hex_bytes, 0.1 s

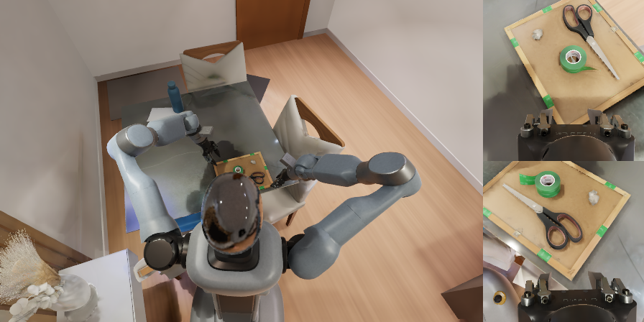R 163 1140 626, -35 91 25, 58 0 82, 56. L -128 1124 745, 37 92 -7, -25 2 -97, 55. Camera 1198, 0 83 55, 100 0 0

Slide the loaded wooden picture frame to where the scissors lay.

8008008008008008007537D28087FC7ED80F812758
